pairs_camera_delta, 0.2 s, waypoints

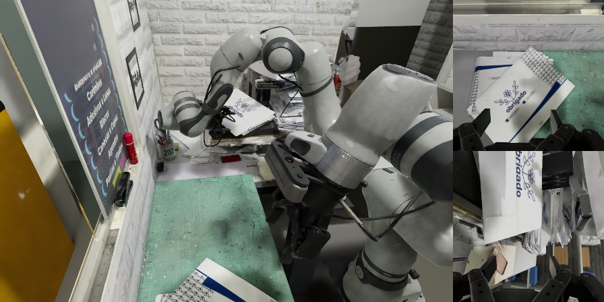R 23 -137 1222, 80 -6 60, 27 -85 -44, 80. L 94 171 502, -45 78 43, -14 -54 83, 88. Camera 810, 0 -84 -55

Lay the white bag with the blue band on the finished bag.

done
